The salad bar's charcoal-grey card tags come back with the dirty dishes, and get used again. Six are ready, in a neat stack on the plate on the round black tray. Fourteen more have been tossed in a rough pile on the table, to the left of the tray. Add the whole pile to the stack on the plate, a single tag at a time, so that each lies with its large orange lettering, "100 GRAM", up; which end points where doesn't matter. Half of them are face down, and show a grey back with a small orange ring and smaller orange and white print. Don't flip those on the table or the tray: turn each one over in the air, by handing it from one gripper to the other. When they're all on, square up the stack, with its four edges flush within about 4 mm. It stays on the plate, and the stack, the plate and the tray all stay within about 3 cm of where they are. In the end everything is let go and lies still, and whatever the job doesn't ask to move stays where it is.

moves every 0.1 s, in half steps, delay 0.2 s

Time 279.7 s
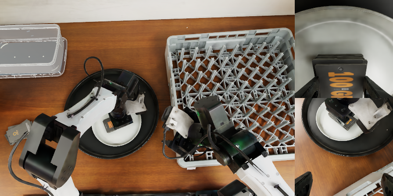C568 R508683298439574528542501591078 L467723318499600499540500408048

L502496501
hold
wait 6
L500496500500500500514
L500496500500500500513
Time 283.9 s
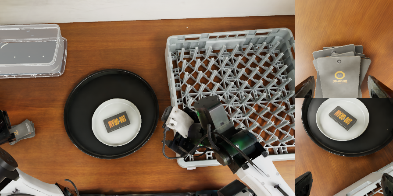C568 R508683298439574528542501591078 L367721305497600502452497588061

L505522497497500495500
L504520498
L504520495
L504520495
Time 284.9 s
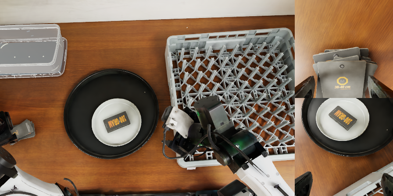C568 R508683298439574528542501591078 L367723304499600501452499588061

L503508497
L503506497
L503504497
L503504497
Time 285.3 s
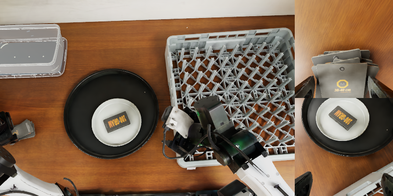C568 R508683298439574528542501591078 L367724305499600500452499588061

L503504497
L503502497
L503502497
hold
hold
hold
hold
hold
hold
hold
L499492502
L497486503503500503500
L497488503
L497488503
L497492503502500501500
L499494502
L499496502
L499498502500500500500
hold
hold
hold
hold
hold
hold
L497492503502500501500
L495486503502500504500
L495488503
L495488503
L497492503
L499494502502498501500
L499496502
hold
L499498502
L499498502500498500500
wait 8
L496498502
L496498502
hold
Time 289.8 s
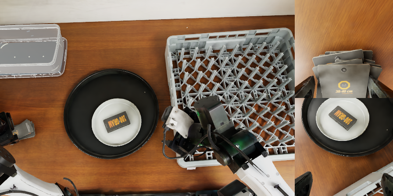C568 R508683298439574528542501591078 L368724304500600500452500588061

hold
hold
L499494502502500501500
L497488503503500503500
L497488503
L499490502
L499494502
L500496500500502500500
L501498498
L500500500
hold
hold
L503502497
hold
L503500497
L503502497
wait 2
L503502497
L503502497
L503500497
hold
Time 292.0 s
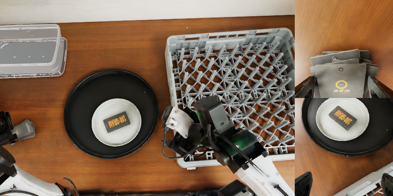C568 R508683298439574528542501591078 L367724305500600500452499588061

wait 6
L500494500
L499488502503498503500
L497490503
L497490503
L499492502502500501500
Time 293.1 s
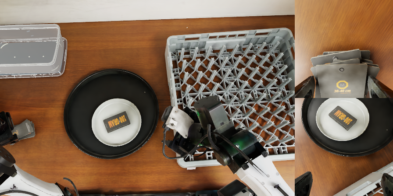C568 R508683298439574528542501591078 L368724304500600500453500588061

L499494502
L497496503
L499496502500498500500
hold
L497496503
L496496505
L495496503
L495498503
L496498505
L496498505
L496498505
L496498502
L496496502
L497498503
L497498503
L497498503
L497498503
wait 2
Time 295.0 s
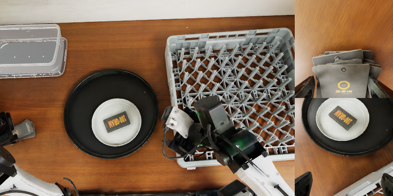C568 R508683298439574528542501591078 L368724304500600500452500588061

hold
hold
L500494500500502503500
L499488502502502504500
L497490500
L498492499
L500494500
L501498498500500500500
hold
L501500498
hold
L503500497
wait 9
L504502498
hold
hold
hold
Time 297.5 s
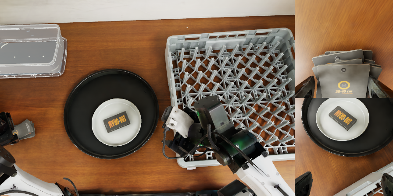C568 R508683298439574528542501591078 L368725304500600500452500588061

L497492503
L496486505503500503500
L495486503
L496490502
L499498502
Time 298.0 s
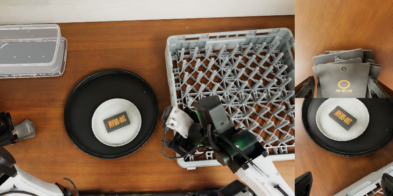C568 R508683298439574528542501591078 L368723304499600501452499588061

L500506500498502499500
L501506498
L501508498
L501508498
L503508500497500497500
L503508500
L501508498
L501508498
L501508498
L501508498
L501508498
L500506500
hold
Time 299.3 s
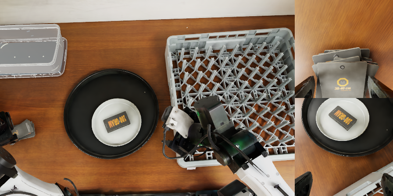C568 R508683298439574528542501591078 L368724304499600501452499588061

hold
L496496502
L496496502
L495496503
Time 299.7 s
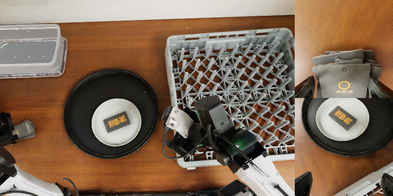C568 R508683298439574528542501591078 L368725304500600500452500588061

L496496505
L497496503
hold
hold
L497494500502500501500
L496488502503500503500
L497488503
L497490503
L497492503
L499496502502502501500
L502498501
hold
L501500498500500500500
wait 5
L501496498
L503490500
L508484506503500503500
L511478514
L521482519503498503500
L527484524500498503500
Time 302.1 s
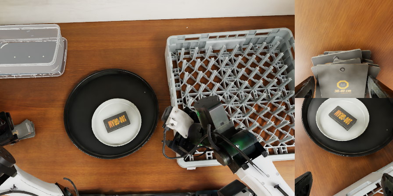C568 R508683298439574528542501591078 L368724305500600500452499588060

L522492518499498502500
L512498507498498499500
L503500500
L501502498497498500500
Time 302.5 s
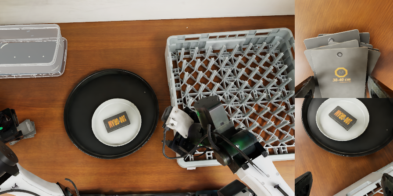C568 R508683298439574528542501591078 L372724308500600500452500588060

hold
hold
hold
hold
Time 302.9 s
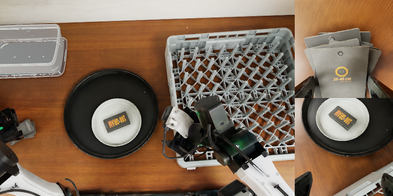C568 R508683298439574528542501591078 L372724308500600500452500588060

hold
hold
hold
hold
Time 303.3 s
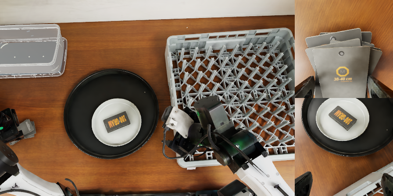C568 R508683298439574528542501591078 L372724307500600499451501587060

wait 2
L500496500
L500492500
L501488506503500503500
L503486513505500504500
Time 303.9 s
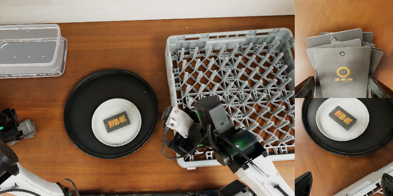C568 R508683298439574528542501591078 L372724307501600498451502587060

L504492511
L502498507502500501500
L502500501
L500502500
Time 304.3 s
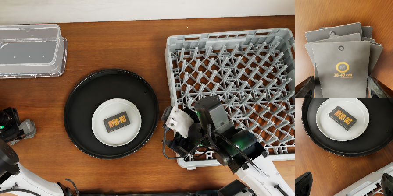C568 R508683298439574528542501591078 L373724308501600498452502588060

L500502500501500498500
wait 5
L500502500501500498484
L500502500500500500484
L502502501500500500493
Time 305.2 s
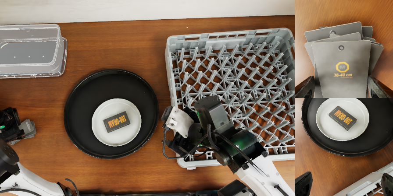C568 R508683298439574528542501591078 L373724308501600498452502588052

L503502500500500500495
L501502498500498500495
L501502498500498500495
L501502498500500500505
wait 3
L501500498500500500514
L501500498500500500509
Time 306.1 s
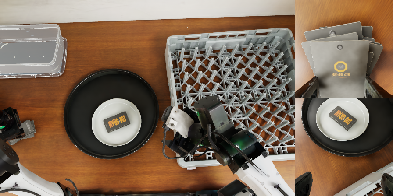C568 R508683298439574528542501591078 L373724308501600498452502588050

L501498498
L501496498
L500490500502500501500
L499486502
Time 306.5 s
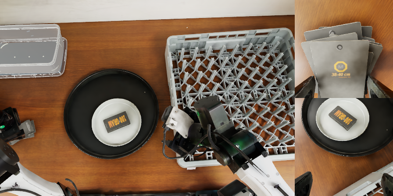C568 R508683298439574528542501591078 L373724308501600498452502588059

L500490500
L500496500
L500498500500500500500
L501498498
L503500497
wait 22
L499490502
L499482502503500503500
L480478496506500505500
L463476488508500506500
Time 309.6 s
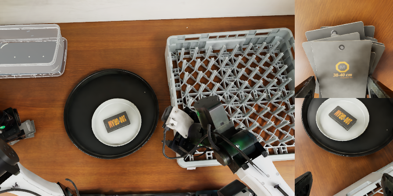C568 R508683298439574528542501591078 L373724308501600498452502588059

L448486476505502504500
L437492473505504504500
L448500481503506503500
L461508491500508500500
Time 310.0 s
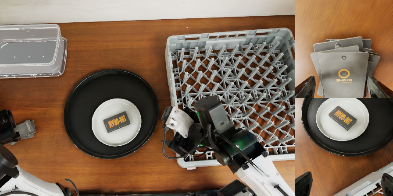C568 R508683298439574528542501591078 L368722304499600500450500586059

L473512504500508500500
L479516506498506499500
L482514506
L481510508
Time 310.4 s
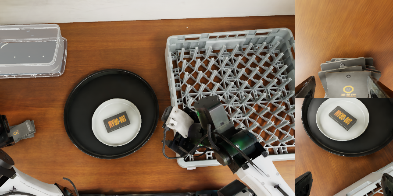C568 R508683298439574528542501591078 L366723301500600499452501587059

L481508508
L481508508
L481508508
L486508504
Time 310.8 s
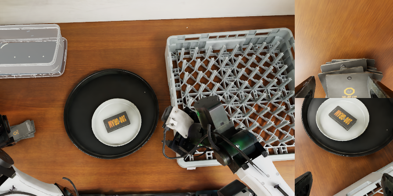C568 R508683298439574528542501591078 L365724302500600500452501588059

L492506501
L496504499
L498504499
L500504497
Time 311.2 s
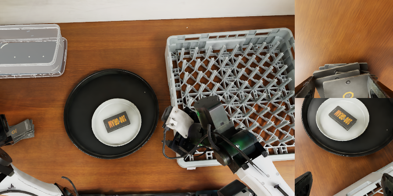C568 R508683298439574528542501591078 L364724303500600500453500588059

hold
hold
hold
L500494497502500501500
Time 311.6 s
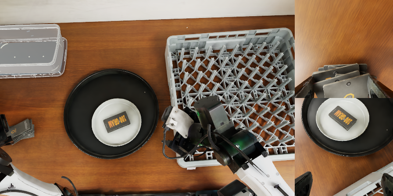C568 R508683298439574528542501591078 L363724303500600500453500588059

L500486497
L501470498505500507500
L500454500507500511500
L501446498508500512500
L501442498510500513500
L504454495508500509500
L508468493505500507500
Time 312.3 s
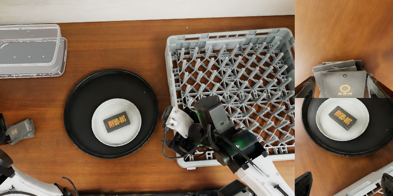C568 R508683298439574528542501591078 L362720304497600503453495588059

L509478492
L511480493
L508478496
L508476496
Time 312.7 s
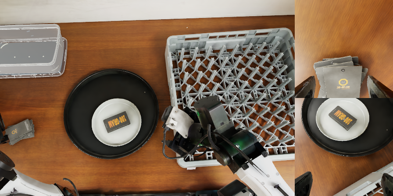C568 R508683298439574528542501591078 L362719303496600504453494588059

L508476496
L505480497
L504490498
L504500498
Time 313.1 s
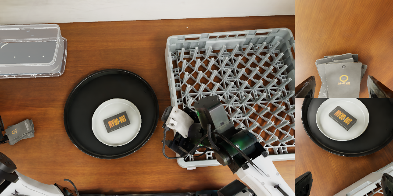C568 R508683298439574528542501591078 L363716303493600506453491588059

L504502498
L504502498
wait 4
L497502503498500499505
L495506506498500499505
L487518513497498497500
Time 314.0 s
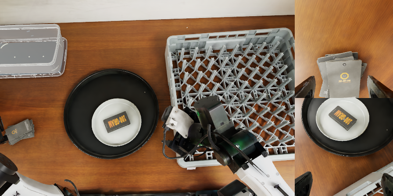C568 R508683298439574528542501591078 L363716303493600506453492588061

L481528518495498493500
L483538515493498492500
L490542510493498492500
L494534508495498493500
